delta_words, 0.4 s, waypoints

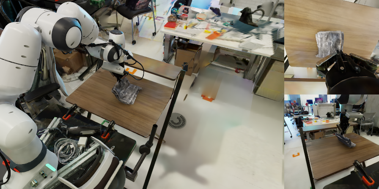R -157 825 947, -5 100 3, -94 -5 34, 9. Camera 946, -1 71 70, 100 1 0

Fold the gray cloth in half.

R right 15 up 10 near 7 tipaway 5 tipleft 15 close 9
